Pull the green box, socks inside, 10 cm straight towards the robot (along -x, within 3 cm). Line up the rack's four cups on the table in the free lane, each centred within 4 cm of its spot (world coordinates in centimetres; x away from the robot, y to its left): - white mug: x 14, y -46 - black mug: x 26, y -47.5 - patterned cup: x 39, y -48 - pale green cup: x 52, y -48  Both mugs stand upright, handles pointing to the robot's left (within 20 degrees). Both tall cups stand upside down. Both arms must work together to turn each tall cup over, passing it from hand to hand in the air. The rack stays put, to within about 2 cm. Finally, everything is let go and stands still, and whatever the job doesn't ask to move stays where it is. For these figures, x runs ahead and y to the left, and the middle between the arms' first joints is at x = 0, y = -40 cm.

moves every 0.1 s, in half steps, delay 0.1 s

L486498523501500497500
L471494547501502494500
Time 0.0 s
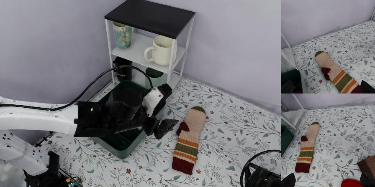C547 R584638307504554584593529477095 L523629352580535550551507414095

L449490583502504492500
L433476607505506485500
L432462613508510478500
L438460607511516476500
L444460601511522476500
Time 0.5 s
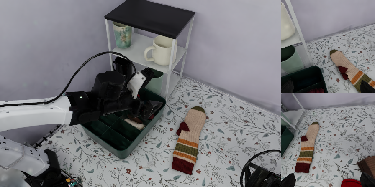C547 R584638307504554584593529477095 L510630372577534554556503417095

L445460600514524477500
L448462600514526477500
L451464601513526480500
L451454601516526477500
L450436604521524477500
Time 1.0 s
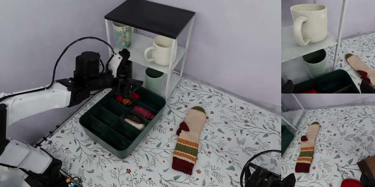C547 R584638307504554584593529477095 L495631396581528552554496416095

L472434568523522480500
L492444529522520486500
L509454496518518491500
L512458492517514494500
L509464496514510496500
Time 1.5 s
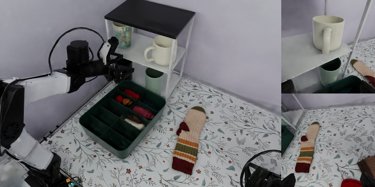C547 R584638307504554584593529477095 L488627407586519547549495413095

L507466500514506496500
L506470501512504497500
L504480502508502497500
L501490502
hold
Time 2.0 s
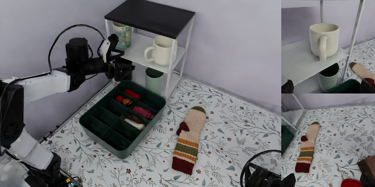C547 R584638307504554584593529477095 L490623407588515545545499411095

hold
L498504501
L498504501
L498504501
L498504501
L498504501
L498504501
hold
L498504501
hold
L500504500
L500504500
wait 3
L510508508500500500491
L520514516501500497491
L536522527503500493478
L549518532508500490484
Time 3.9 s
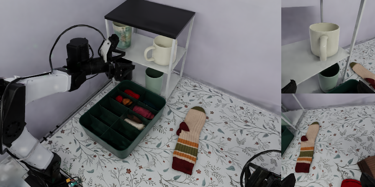C547 R584638307504554584593529477095 L490625408588515545545499411084

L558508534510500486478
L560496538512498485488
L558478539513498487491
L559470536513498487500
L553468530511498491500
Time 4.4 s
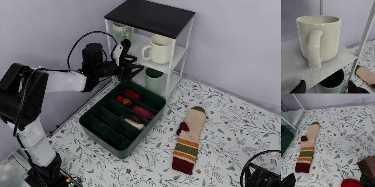C547 R584638307504554584593529477095 L501632414589513544544498410059

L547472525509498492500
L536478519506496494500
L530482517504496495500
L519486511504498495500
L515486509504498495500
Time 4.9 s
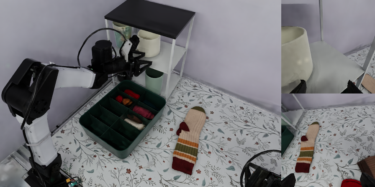C547 R584638307504554584593529477095 L508630418589510545545500411059

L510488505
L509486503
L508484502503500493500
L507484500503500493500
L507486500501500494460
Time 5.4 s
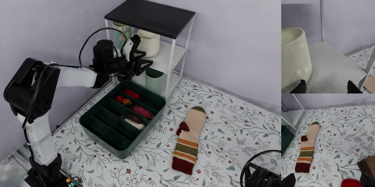C547 R584638307504554584593529477095 L509630419589510545546500411059

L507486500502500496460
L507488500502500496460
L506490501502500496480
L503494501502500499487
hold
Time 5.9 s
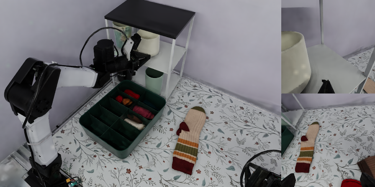C547 R584638307504554584593529477095 L510629419589508545545499411000

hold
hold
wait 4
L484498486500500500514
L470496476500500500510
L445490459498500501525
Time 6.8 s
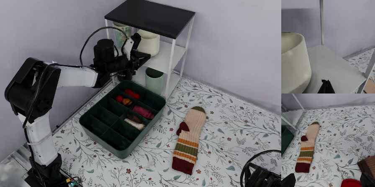C547 R584638307504554584593529477095 L510628419589508545546500411006

L424484442500500500514
L402474451501494502532
L395478463499492503522
L393490486494486506540
L390508499490482511526
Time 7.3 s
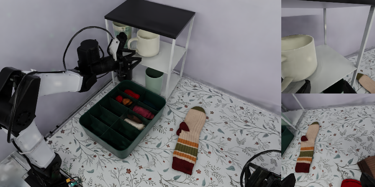C547 R584638307504554584593529477095 L496622413587506550550501413051

L393518512487480513537
L394522516485478514521
L415526516487486513516
L433524517489494509500
L460518509494500506500
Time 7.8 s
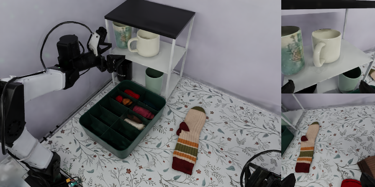C547 R584638307504554584593529477095 L477621418578512562562500422093

L479506501
L493508497499506503500
L497508495499506503500
L496508498
L494508499
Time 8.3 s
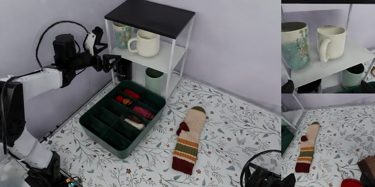C547 R584638307504554584593529477095 L474622419577514562562500422094

L494506499
L496506500
L497504499
hold
hold
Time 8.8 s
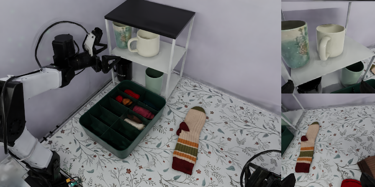C547 R584638307504554584593529477095 L474623419578515561561500421094

hold
hold
L509506511501500497488
L521512522501500494488
L537518538505502490469
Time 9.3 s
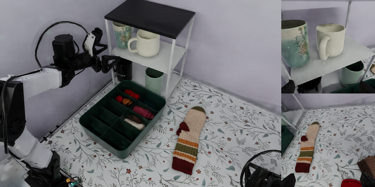C547 R584638307504554584593529477095 L474624419578515560561500421087

L550516548512502485477
L559504550515502483472
L560490549518500484486
L555472545517498486490
L552462540516496487500
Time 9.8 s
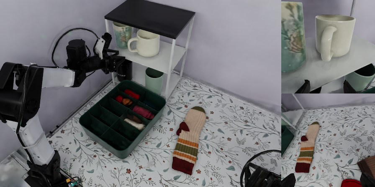C547 R584638307504554584593529477095 L482633428581512558559497419047

L547464532512496490500
L542472528509496492500
L533480522505496492500
L528484518503496493500
L524486511501496494500
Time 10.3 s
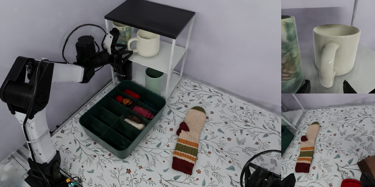C547 R584638307504554584593529477095 L489630434581507558558500419047

L522486508501496494500
L518486505501496494500
L514490503501496494500
L510492501
L512490500
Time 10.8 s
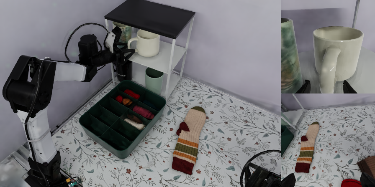C547 R584638307504554584593529477095 L490629435581507559559501419047

L511490498
L511490498
L509490499
L504494500
hold
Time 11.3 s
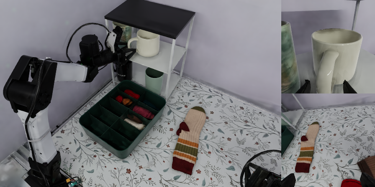C547 R584638307504554584593529477095 L492628435580505560560500420047

hold
hold
L502506499
L502506499
L502506499
L501504497
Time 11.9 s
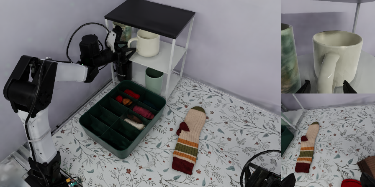C547 R584638307504554584593529477095 L492628435580504560560500420047

hold
hold
L499502498498502501460
L499502498498502501460
L499502498498502501468
L500504500499500503490
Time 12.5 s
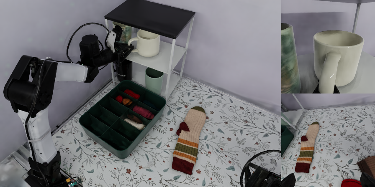C547 R584638307504554584593529477095 L492628435580504560560499420011

L498504501499500503490
L498504501499500503490
L498504501
L498504501
L498504501
L500504500
L500504500
L500504500
L500504500
L500504500
L499506498
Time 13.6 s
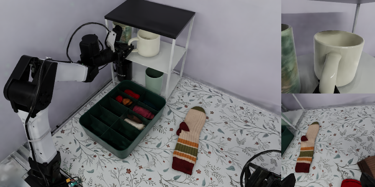C547 R584638307504554584593529477095 L492627435580504560560499420011

L499506498
L499506498
L499506498
L499506498
L499506498
L499506498
L499504498
L501504497
L501504497
L499506498
L499506498
L499506498
L500506500
L500504500
L500506500
L500504500
L495500492
L493496485
L485488474
L483480463
L474472448
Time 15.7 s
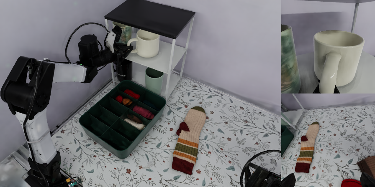C547 R584638307504554584593529477095 L490627432579505561561500420011

L465464435
L452460414
L445456400504504495490
L440452389507504493490
L441446386509506492490
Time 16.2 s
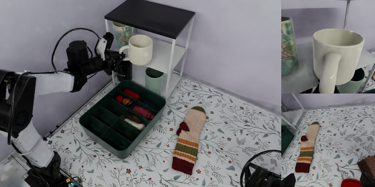C547 R584638307504554584593529477095 L482627418578511561562498421011

L460446386510510489490
L475446388511514488490
L516452385513524487490
L547452384517532486490
L583430385529540482490
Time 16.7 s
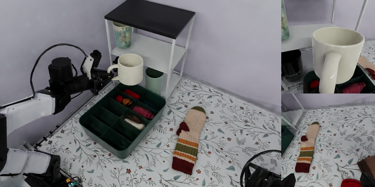C547 R584638307504554584593529477095 L475635395580520557559492420011

L607412381537546476490
L613406384539548472490
L612408390539544468490
L609404399538538463490
L608398402538536459490
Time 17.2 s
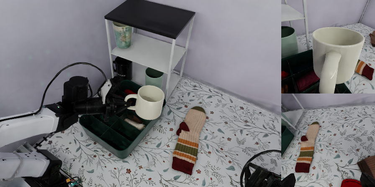C547 R584638307504554584593529477095 L493645368592527528532488406011

L605398404536534456490
L601400406532532453490
L594404402528530451490
L590404399525528450490
L582404395523526447490
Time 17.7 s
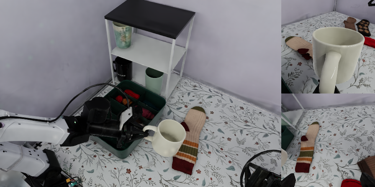C547 R584638307504554584593529477095 L508655343595532503506491401011

L579404394519524445490
L573408388515522445490
L569410386512522445490
L567412383507520445490
L568412380505518445490
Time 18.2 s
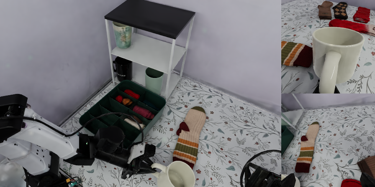C547 R584638307504554584593529477095 L514669317590541484484495401011

L569414379499516443490
L563432376493514452490
L558448398488510460490
L554464418486506466490
L546478454483500470490
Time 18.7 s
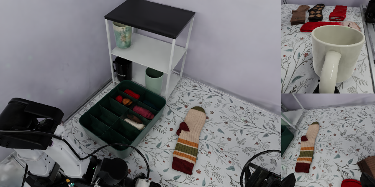C547 R584638307504554584593529477095 L518673294589535472469504405011

L539492475481496474490
L530498488481496479490
L525504491485496484490
L521506491486496490490
L517512494488498493490
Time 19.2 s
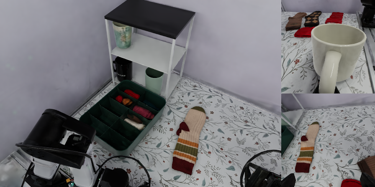C547 R584638307504554584593529477095 L521676290592525470468503405011

L516514495490498495490
L516516495491498497490
L515514493492498498490
L513514494493498500490
L511514495494498502490
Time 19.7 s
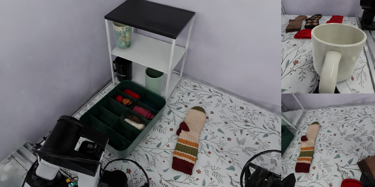C547 R584638307504554584593529477095 L522677290593521469468503405011

L511512495495498503490
L511512495493498504490
L511512495493498504490
L511512495493498504490
L511512495495498503490
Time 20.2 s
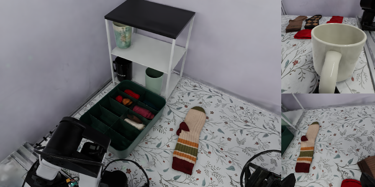C547 R584638307504554584593529477095 L522678290593520469468502405011

L508512497
L506510498
L503508498
L502508499
L502508499
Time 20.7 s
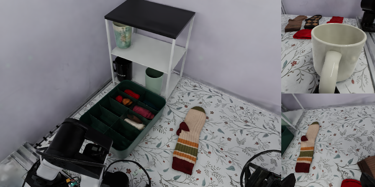C547 R584638307504554584593529477095 L523678289593520469469500405011

L501508502
L501508502499500503523
L500506500501500502523
L500504500501500502521
L509466499496500486500
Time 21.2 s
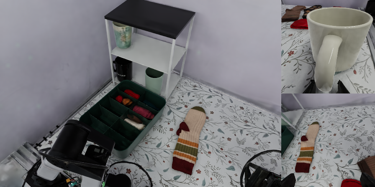C547 R584638307504554584593529477095 L522685289591528470469500405032

L511456498494500483500
L511456498493500485500
L511456498493500485500
L499454503494500487500
L488456503496500491500
L470458510499500498500
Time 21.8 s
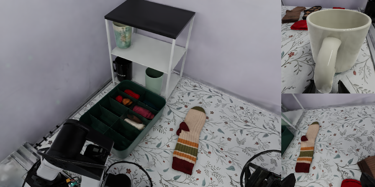C547 R584638307504554584593529477095 L522682289592526470469501405032

L457466518502500506500
L461454532501500509500
L467446545500500512500
L474444562502494518500
L468450568503490527500
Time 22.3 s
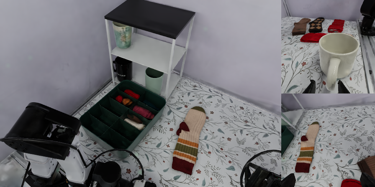C547 R584638307504554584593529477095 L518666294594520472471501404032

L457474580504480543500
L451492594503468553500
L449504605501458564500
L443514615498450570500
L435526621494444573500
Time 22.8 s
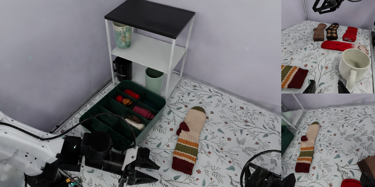C547 R584638307504554584593529477095 L513646310596526487487500401032

L425532624492440572500
L415542619488438570500
L409540613485436565500
L405544607481436560500
L399546601480436554500
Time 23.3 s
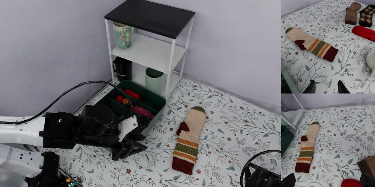C547 R584638307504554584593529477095 L503644332582554518522498403032

L393556595477436548500
L389564590475436547500
L389568586473436543500
L391566582472436542500
L392562579473436539500
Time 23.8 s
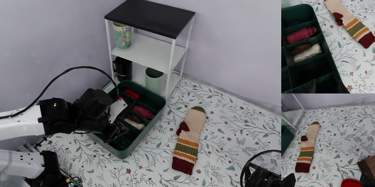C547 R584638307504554584593529477095 L486651351556574537558497419032

L393560578473436536500
L423542550481454526500
L451526524488472518500
L478508502494488509500
L487502501494494506500
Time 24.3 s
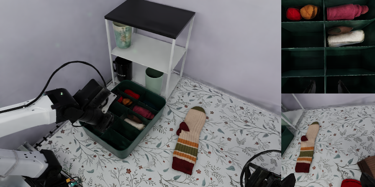C547 R584638307504554584593529477095 L472660363531586541580500439032

L490502499496494505500
L490500499496494505500
L491502501496494505500
L493504500496496505500
L494504502
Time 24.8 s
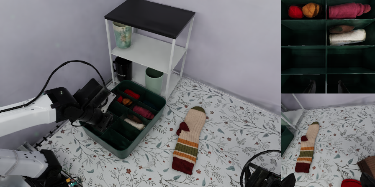C547 R584638307504554584593529477095 L471660363529587541581501441032

L496504500
hold
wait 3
L506510506
L510522512
L516540521
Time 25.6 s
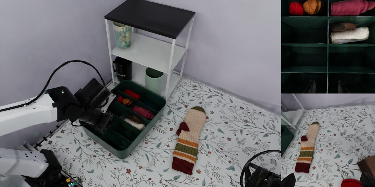C547 R584638307504554584593529477095 L470661363527588540581501442032

L522554526
L523566528
L525570527
L523558525504504495500
L524546523506504494500
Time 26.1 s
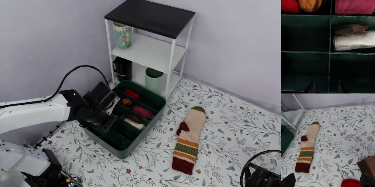C547 R584638307504554584593529477095 L473670367524589539583502444032

L521534518506506494500
L518528512506506494500
L512524507504506495500
L507522500503508498500
L505518497502508499467
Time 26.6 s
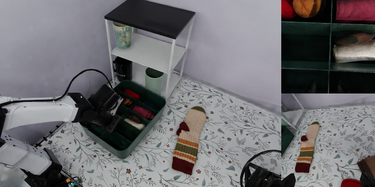C547 R584638307504554584593529477095 L476675371526587541583501445032

L501518494500508500467
L500518493500508500481
L494518494
L494518494
L494518494
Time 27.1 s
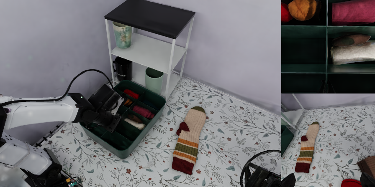C547 R584638307504554584593529477095 L477675371529587541582499443002

L485518481
L477516467
L461518447
L449518428497504507499
L440518415495502508499
